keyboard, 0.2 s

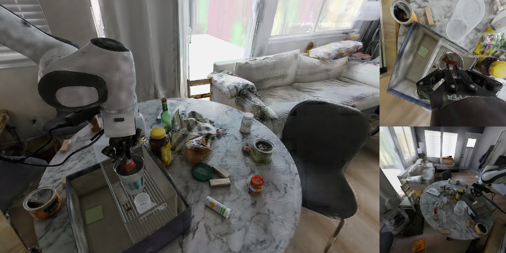R -203 420 414, -15 99 8, 47 0 88, 19. Camera 584, 0 59 81, 100 0 0

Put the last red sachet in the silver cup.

> x19
